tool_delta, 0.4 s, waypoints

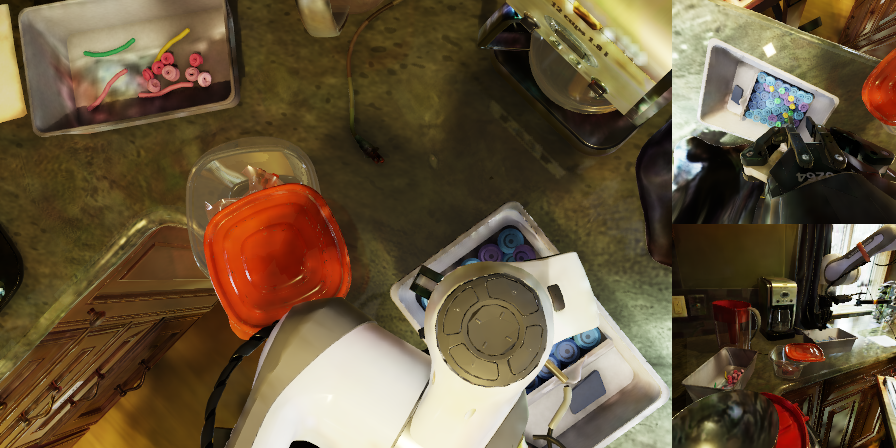R 12 862 -41, -1 100 -1, -88 -1 48, 29. Camera 999, -15 99 5, 99 16 0

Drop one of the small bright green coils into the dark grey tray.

R514457535501499497501
